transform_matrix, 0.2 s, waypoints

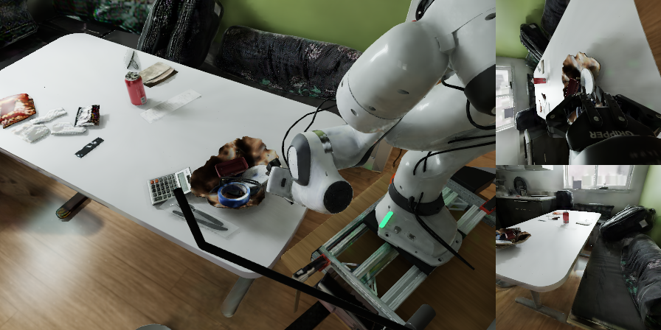R 303 193 108, 76 -20 -62, -64 -7 -76, 32. Camera -198 684 904, 54 -43 -73, -63 -78 0
matrix: -0.110 -0.645 0.757 0.303 -0.978 -0.068 -0.200 0.193 0.180 -0.761 -0.623 0.108; gripper: 0.032

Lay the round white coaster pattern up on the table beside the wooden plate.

matrix: -0.085 -0.521 0.849 0.305 -0.980 -0.108 -0.165 0.184 0.178 -0.846 -0.502 0.087
